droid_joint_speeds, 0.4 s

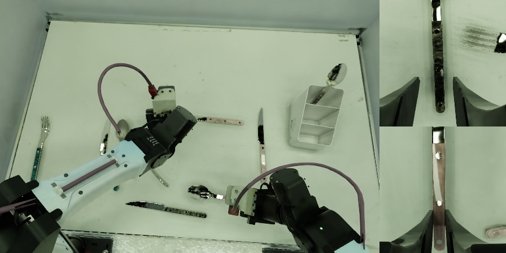R joints 29 59 27 -33 -26 -48, 151 -163 50, 11 56 -82, 99 -13 4, 12. L joints -42 108 66 -21 -30 -41, 351 83 45, 63 10 -77, 14 -99 -2, 37. Camera 157 -4 749, 28 2 -96, 6 -100 -1

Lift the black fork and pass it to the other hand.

[0.01, 0.00, 0.03, -0.04, 0.00, 0.01, 1.00, 0.00, 0.07, -0.05, 0.13, -0.01, -0.01, 0.60]
